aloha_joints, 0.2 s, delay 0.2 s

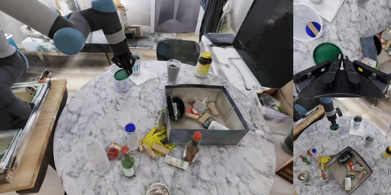R joints -184 -82 121 -143 -90 294, 526 97 213, 23 -1 -97, 86 -47 21, 4. Camera 516 -519 623, 11 72 -69, 99 -15 0
[-3.213, -1.429, 2.114, -2.488, -1.568, 5.136, 0.05]

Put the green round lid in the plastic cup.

[-3.090, -1.412, 2.176, -2.701, -1.582, 4.982, 0.00]
